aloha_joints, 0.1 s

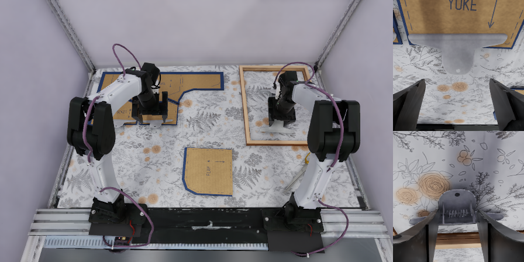R joints 0 115 79 -41 2 1, 389 -301 28, 22 -2 -98, 0 -100 2, 50. L joints -13 112 87 -56 -3 -17, 362 218 73, 15 1 -99, 7 -100 1, 86. Camera -126 1 855, 49 4 -87, 4 -100 -2
[-0.232, 1.961, 1.525, -0.983, -0.047, -0.297, 0.99, 0.003, 2.001, 1.382, -0.718, 0.029, 0.014, 0.58]

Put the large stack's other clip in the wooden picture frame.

[-0.235, 1.958, 1.525, -0.986, -0.061, -0.300, 1.00, 0.005, 2.005, 1.385, -0.717, 0.024, 0.008, 0.11]
